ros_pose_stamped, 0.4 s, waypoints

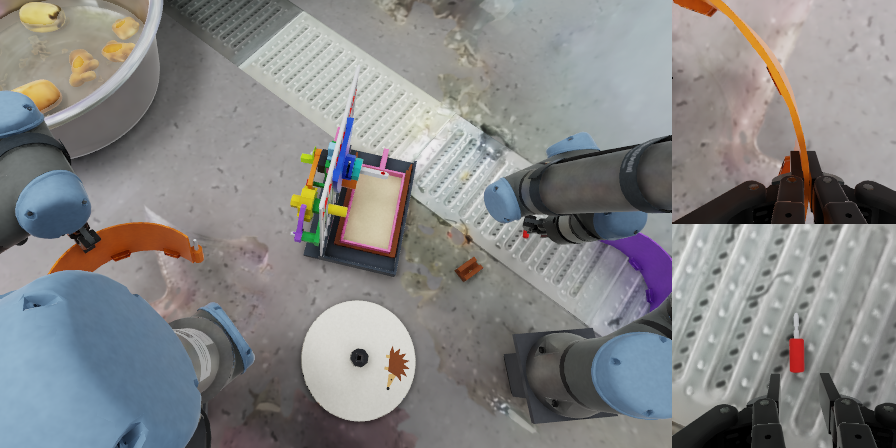R 316 -454 72, 24 -10 -97, -37 -93 0, 28. L 298 508 239, -25 16 -96, 70 71 -7, 5. Camera 43 84 973, 34 -6 -94, -8 -100 3
right_pose: {position: {x: 0.3163, y: -0.4545, z: 0.0719}, orientation: {x: 0.973, y: -0.187, z: 0.130, w: 0.024}}
right_gripper: {position: 0.0284}
left_pose: {position: {x: 0.2982, y: 0.5076, z: 0.2395}, orientation: {x: -0.382, y: -0.912, z: -0.024, w: 0.148}}
left_gripper: {position: 0.0049}

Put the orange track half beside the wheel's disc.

right_pose: {position: {x: 0.3163, y: -0.4545, z: 0.0720}, orientation: {x: 0.973, y: -0.187, z: 0.130, w: 0.025}}
right_gripper: {position: 0.0285}
left_pose: {position: {x: 0.3282, y: 0.3897, z: 0.2671}, orientation: {x: -0.463, y: -0.882, z: -0.034, w: 0.076}}
left_gripper: {position: 0.0000}
